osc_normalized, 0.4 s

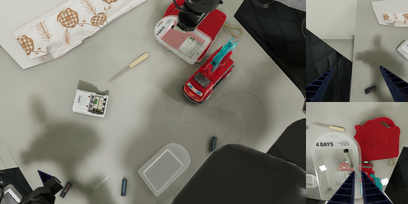R 395 -390 230, 15 1 -99, 5 -100 0, 15. L 441 224 189, 80 -10 -59, -15 -99 -3, 103. Camera 168 32 1081, 18 -21 -96, -75 -66 0

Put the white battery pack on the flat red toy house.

[0.125, -0.511, -0.239, -0.007, -0.015, -0.388, 1.00, 0.000, 0.000, 0.000, 0.000, 0.000, 0.000, -1.00]
